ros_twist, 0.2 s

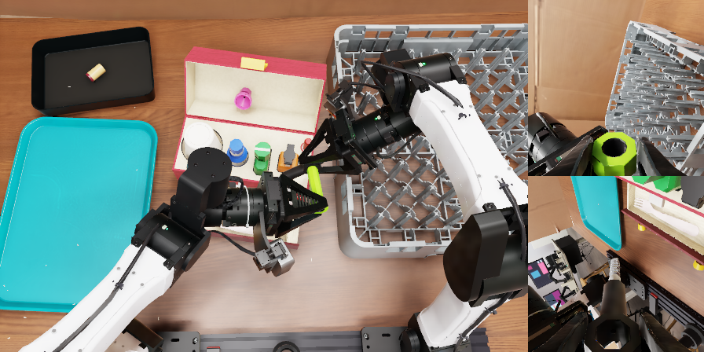R 290 -51 234, -23 82 -52, -14 -56 -82, 28. L 207 -50 264, 4 -97 -22, -22 21 -95, 24. Camera 32 36 907, 33 -1 -94, -2 -100 1

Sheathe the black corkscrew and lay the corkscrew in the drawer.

right_twist: {linear: {x: 0.001, y: 0.001, z: -0.003}, angular: {x: 0.00, y: 0.00, z: -0.01}}
right_gripper: {position: 0.023}
left_twist: {linear: {x: -0.024, y: -0.002, z: 0.009}, angular: {x: -0.01, y: -0.02, z: 0.00}}
left_gripper: {position: 0.018}
